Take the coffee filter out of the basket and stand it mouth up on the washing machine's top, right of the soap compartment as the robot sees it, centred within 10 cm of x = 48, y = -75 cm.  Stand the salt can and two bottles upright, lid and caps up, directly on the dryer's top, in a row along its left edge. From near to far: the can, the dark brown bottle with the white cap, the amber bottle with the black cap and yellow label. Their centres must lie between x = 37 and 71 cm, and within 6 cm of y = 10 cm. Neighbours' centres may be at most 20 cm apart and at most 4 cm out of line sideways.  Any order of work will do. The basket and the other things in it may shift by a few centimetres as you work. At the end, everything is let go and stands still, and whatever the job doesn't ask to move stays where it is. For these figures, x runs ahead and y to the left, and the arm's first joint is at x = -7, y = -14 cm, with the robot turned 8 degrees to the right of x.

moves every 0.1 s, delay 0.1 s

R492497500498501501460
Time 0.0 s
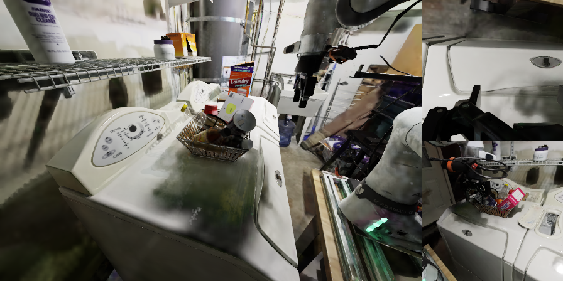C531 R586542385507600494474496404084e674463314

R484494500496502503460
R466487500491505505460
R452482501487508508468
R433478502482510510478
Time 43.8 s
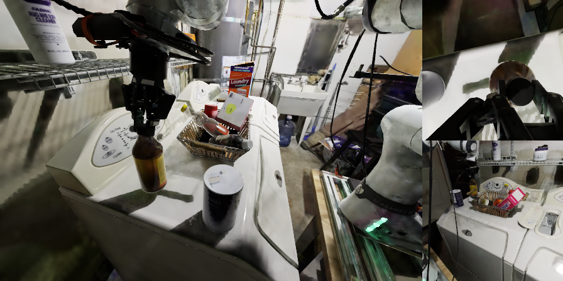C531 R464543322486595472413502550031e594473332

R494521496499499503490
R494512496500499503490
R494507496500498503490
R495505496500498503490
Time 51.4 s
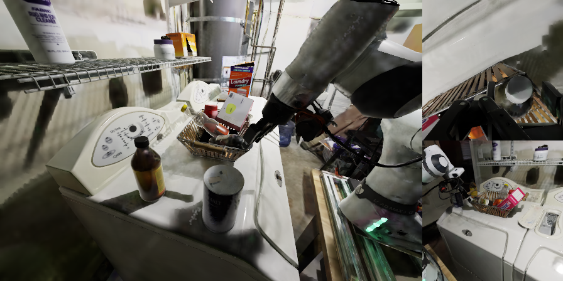C531 R534562347474592530425500434053e661458322

R496504504
R497503504
R497502504
R497502503
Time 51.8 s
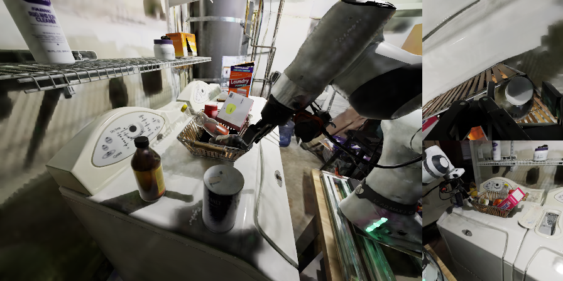C531 R534562347474592530425500434053e660458323

R497502503
R497502501
R497500500
R497499499
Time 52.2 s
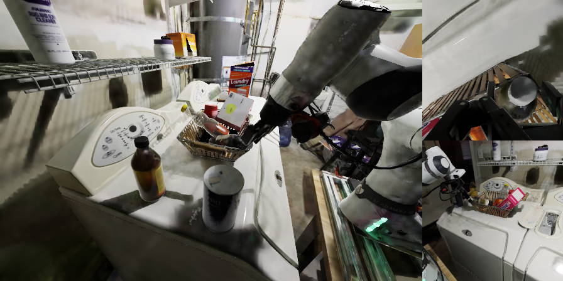C531 R534563348474592531423500436053e659458322

R498498499
R499498500
hold
hold
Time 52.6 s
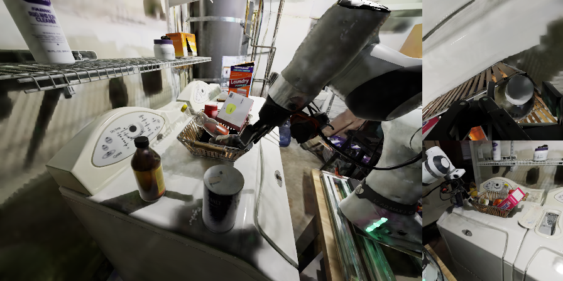C531 R533563348474591531423500436053e658458322

hold
hold
R501500500500499499460
R501500500500499499460
R501500500500499499460
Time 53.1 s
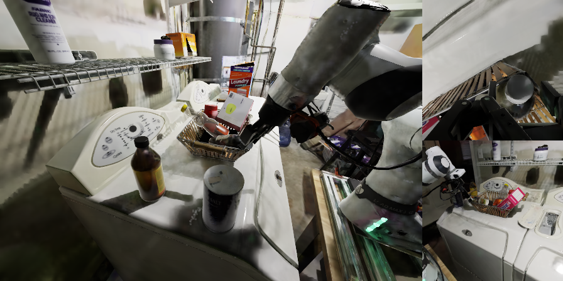C531 R533563348474591531423500436046e658458322

R501500500500499499460
R502500500500499499468
R502500500500499499469
R502500500500499499469
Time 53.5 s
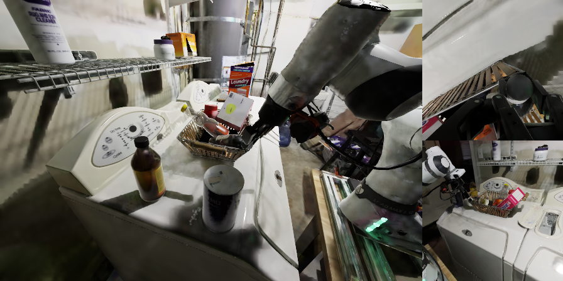C531 R532563348474591531423500436031e658458322

R502500500500500499469
hold
hold
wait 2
R500494502496500497490
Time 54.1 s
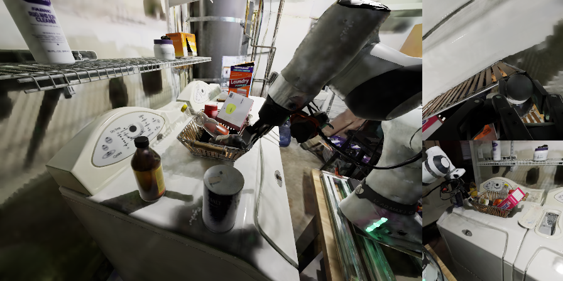C531 R533563348474591531423500436031e658458322

R498488504492500494490
R494479507486500489490
R489471510481501485490
R483468513478501483490
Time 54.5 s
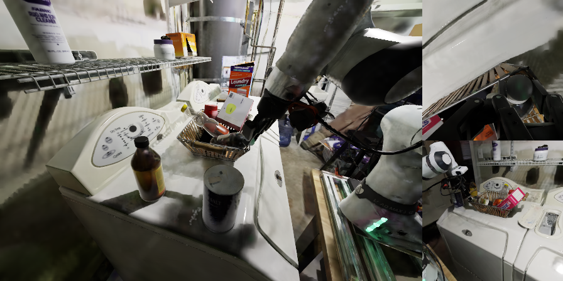C531 R534559349482595524424501436030e657457324

R478469516477501482490
R473471518477500482490
R469472520477500482490
R466470521477501482490
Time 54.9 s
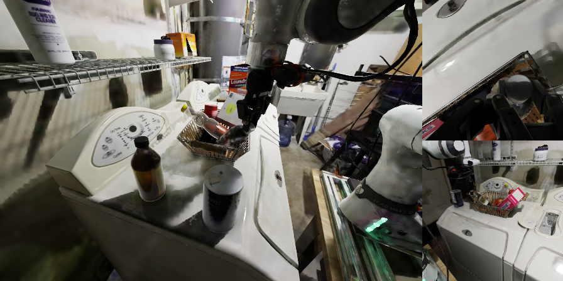C531 R533550353501600500423501436030e647457329

R463467522477502482490
R464455518479511486490
R466445514481519490490
R471435509484527494490
